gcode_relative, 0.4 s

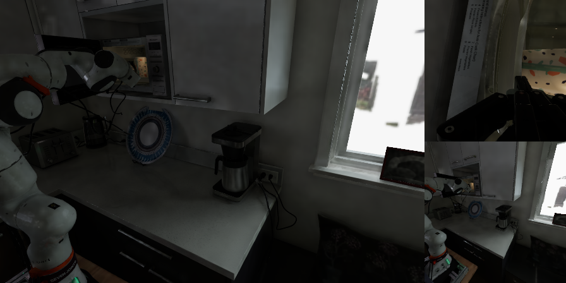R 652 192 605, 85 44 -27, 24 12 96, 1. Camera -235 -739 710, 82 45 -36, 47 -88 -2

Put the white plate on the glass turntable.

G91 G1 X3.9 Y2.3 Z-10.2 A-2.0 B3.5 C0.0 S0.0
